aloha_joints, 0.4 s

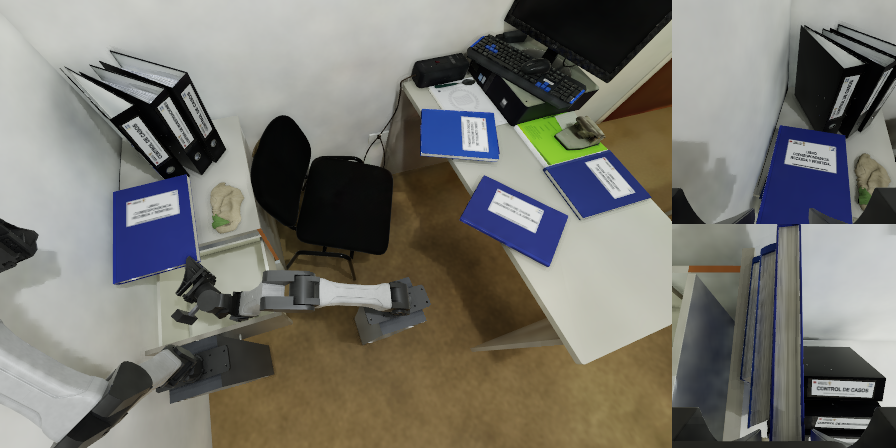R joints 75 159 102 56 38 -90, 303 266 29, 80 60 -2, 1 2 100, 43. L joints 34 74 111 -68 20 11, 267 424 405, 86 17 -47, 20 -98 1, 46. Camera -92 -87 906, 41 -12 -91, -29 -96 0
[0.596, 1.293, 1.943, -1.180, 0.353, 0.188, 0.63, 1.301, 2.781, 1.784, 0.974, 0.661, -1.567, 0.58]

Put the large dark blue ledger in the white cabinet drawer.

[0.596, 1.293, 1.943, -1.180, 0.353, 0.188, 0.63, 1.297, 2.778, 1.778, 0.977, 0.660, -1.568, 0.60]
